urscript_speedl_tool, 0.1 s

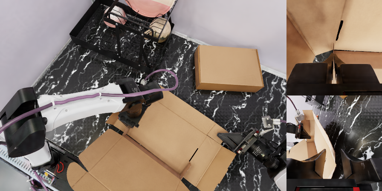R 293 690 106, -60 30 74, 59 79 16, 42. L -56 697 145, 0 100 0, 87 0 -49, 1. Camera 750, -1 94 35, 100 1 0

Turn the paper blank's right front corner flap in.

speedl(in_tool([0.002, 0.003, -0.004, -0.01, 0.02, 0.01]), a=5) # right
rq_move(130) # right
speedl(in_tool([0.000, 0.000, 0.000, 0.00, 0.00, 0.00]), a=5) # left
rq_move(255) # left
